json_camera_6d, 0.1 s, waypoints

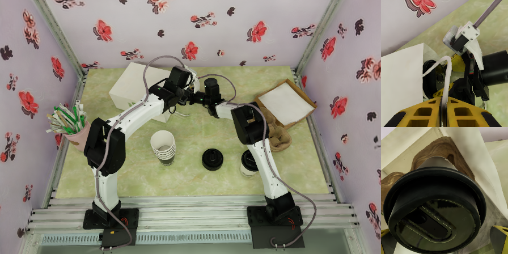R -57 -157 1145, -91 -21 36, 41 -34 85, 85. L -40 -163 992, 13 -32 94, 85 53 6, 4. Camera 965, 0 -51 -86
{"right": {"position": [-0.057, -0.157, 1.145], "rotation": [0.055, -0.916, -0.397, 0.411, -0.342, 0.845], "gripper": 0.085}, "left": {"position": [-0.040, -0.163, 0.992], "rotation": [0.516, -0.786, -0.340, 0.847, 0.528, 0.064], "gripper": 0.004}}

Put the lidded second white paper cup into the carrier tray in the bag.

{"right": {"position": [-0.008, -0.149, 1.117], "rotation": [0.066, -0.900, -0.430, 0.403, -0.370, 0.837], "gripper": 0.085}, "left": {"position": [-0.040, -0.159, 0.995], "rotation": [0.537, -0.784, -0.313, 0.834, 0.549, 0.054], "gripper": 0.000}}
